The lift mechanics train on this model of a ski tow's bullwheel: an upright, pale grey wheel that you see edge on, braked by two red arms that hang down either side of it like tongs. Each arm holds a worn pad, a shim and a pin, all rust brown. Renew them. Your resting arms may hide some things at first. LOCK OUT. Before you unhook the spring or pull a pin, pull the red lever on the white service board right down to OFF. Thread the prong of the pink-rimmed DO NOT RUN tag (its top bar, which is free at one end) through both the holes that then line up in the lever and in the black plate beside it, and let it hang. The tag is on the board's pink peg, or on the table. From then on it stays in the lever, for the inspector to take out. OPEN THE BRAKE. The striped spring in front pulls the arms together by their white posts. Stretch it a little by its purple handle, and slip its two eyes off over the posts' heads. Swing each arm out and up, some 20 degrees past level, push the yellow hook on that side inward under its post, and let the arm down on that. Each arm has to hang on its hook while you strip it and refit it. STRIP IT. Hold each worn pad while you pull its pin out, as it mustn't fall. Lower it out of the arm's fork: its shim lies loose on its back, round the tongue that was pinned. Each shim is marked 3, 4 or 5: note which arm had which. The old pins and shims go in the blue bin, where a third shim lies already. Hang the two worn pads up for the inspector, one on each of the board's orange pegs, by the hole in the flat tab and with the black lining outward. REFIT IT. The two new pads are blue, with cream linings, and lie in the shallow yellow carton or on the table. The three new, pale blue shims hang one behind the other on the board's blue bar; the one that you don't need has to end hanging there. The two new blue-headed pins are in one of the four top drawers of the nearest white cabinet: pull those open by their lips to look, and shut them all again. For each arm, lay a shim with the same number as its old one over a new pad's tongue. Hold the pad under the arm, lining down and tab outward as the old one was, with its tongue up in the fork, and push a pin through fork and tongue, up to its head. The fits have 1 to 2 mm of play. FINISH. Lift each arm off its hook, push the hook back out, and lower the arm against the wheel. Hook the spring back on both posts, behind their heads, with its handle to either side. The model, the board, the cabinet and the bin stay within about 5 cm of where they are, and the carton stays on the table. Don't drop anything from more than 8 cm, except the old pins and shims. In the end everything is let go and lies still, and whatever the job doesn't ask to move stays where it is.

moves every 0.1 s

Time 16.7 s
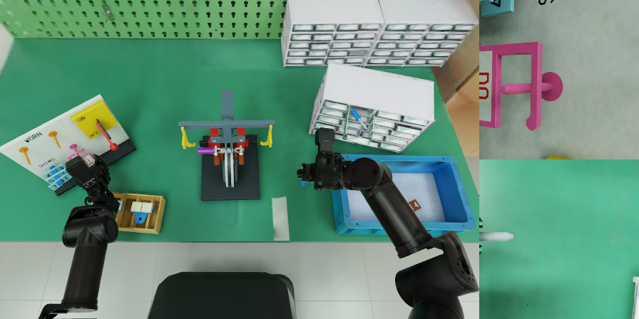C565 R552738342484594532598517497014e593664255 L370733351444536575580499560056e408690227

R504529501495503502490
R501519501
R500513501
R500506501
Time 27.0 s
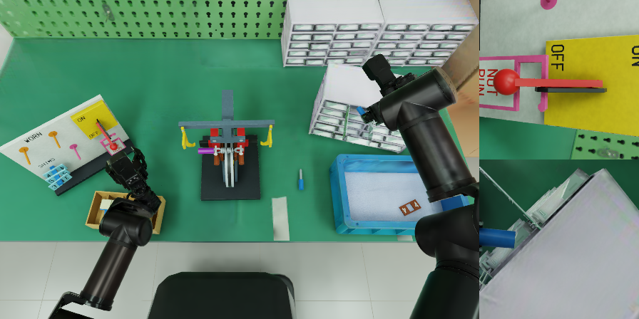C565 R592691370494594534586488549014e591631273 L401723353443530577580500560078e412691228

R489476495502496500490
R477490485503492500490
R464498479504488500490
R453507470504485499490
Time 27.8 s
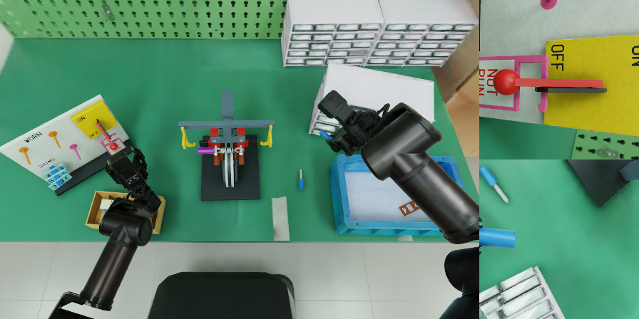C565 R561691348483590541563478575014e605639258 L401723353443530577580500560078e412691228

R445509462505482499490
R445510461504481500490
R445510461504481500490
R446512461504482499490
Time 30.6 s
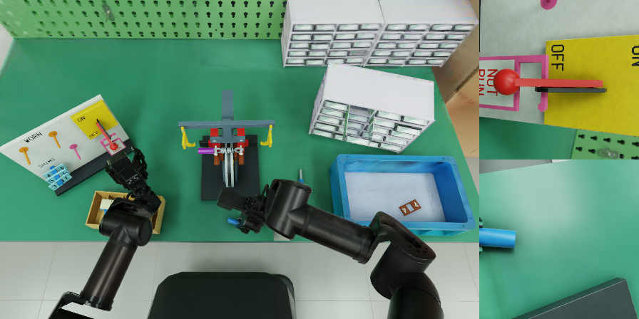C565 R499746303465593503526507596014e581667261 L401723353443530577580500560078e412691228

R498500497500499500512 L501492477510502505460
R499490497499499501510 L506490456515506510467
R501478499 L510484441521509515486
R509468507503504502500 L518486436520512521495
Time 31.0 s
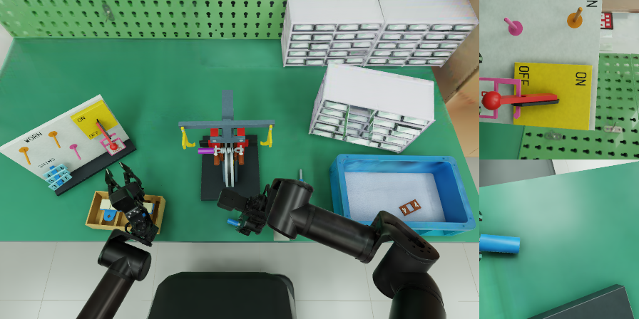C565 R500741302465593502526508596025e583667260 L404713335449495586586499551035e407691211

R516463511506507502500 L525487440517513525500
R531467517510515505500 L533485452512513529500
R541472523513522507500 L539483462509513533500
R552477524514526508500 L545481476504513534500
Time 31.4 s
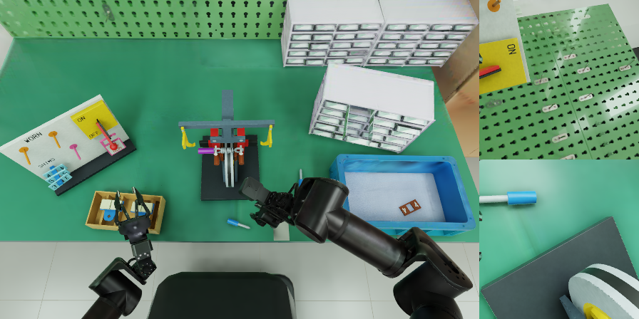C565 R514729311462589526549495587025e594668250 L420705316478462590588533536034e401687201

R552475524515527508500e535503450 L549482487500512535500e483488485
R555476524515527508500e531499451 L553480497497511536500e487489487
R556475526515527508500 L551482503495508536500
R556477523515527508500 L552480508494507535500
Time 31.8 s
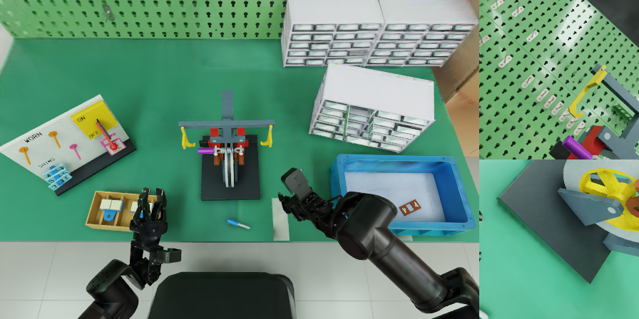C565 R536718323469574559580486559025e605669231 L442699316513466593560577520034e395683198

R555477523515527508500 L554482511493506534500
R555478522515527508500 L553482514493505532500
R555477523515527507500 L551482518492504530500
R555477523514527507500 L542483517494503524500
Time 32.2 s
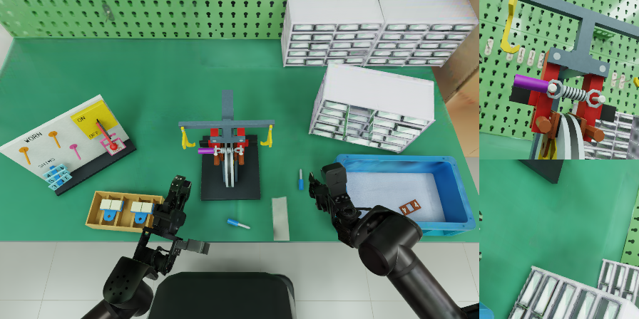C565 R558708333491556583597487520025e607671217 L462694322530490595517598505034e394684203

R554477525515527508500 L536484514496503519500
R554476525516527508500e477524487 L525490510497502513500
R553477524516527508500e472526495 L516491507499501507500
R538483523511518507500 L507495504500500503500
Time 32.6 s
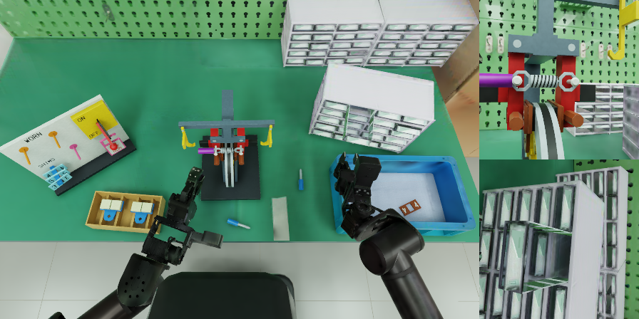C565 R580699343519537591598497481025e599679213 L471692326533500594500600500034e396686210

R523490522506510504500 L503496502
R515490526503505501500 L501498501
R509494529
R507494532
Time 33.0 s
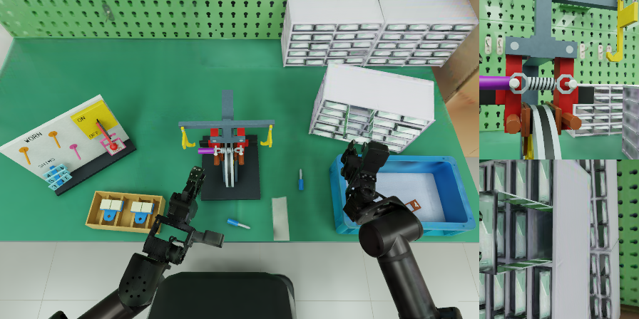C565 R586698353524535590597499475025e595681221 L471691326533500594500600500034e397686211

R507495532
R507495531
R507495531
R507495531
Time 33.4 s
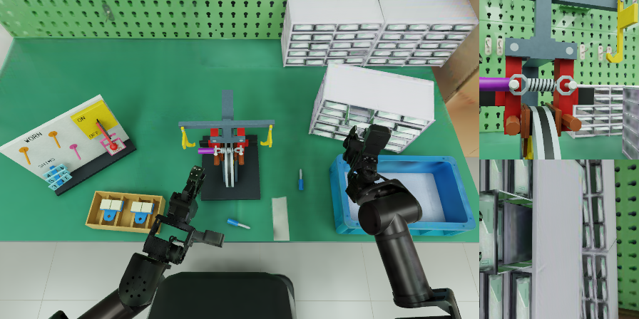C565 R589698365524535590597499475025e593680231 L471691326533500594500600500034e397686211

R507494531
R506494528
R505494525
R503495518
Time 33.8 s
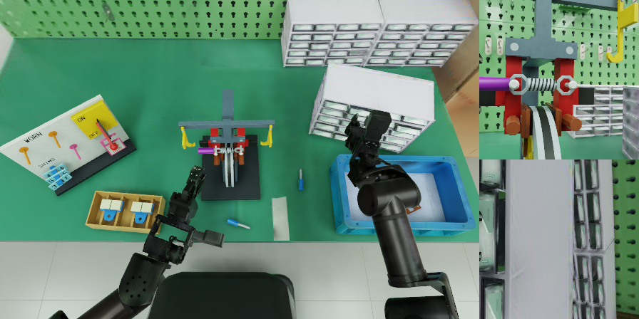C565 R591698374524535590597499475025e590678239 L471691326533500594500600500034e397686211

R501495512
R500495506
R499496503
R499496502
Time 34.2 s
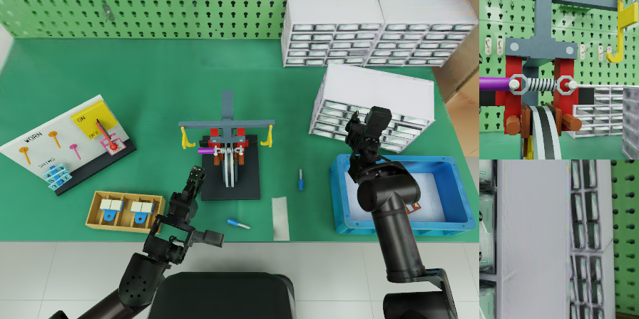C565 R592698377524535590597499474025e590677241 L471691326533500594500600500034e397686212

R499496502
R499496502
R499496502
R499496502
R499496502
R499496502 L501500511500499500500
R499496502 L502500522499498500500
R499496502 L505500530
R499496502 L507499533500499500500
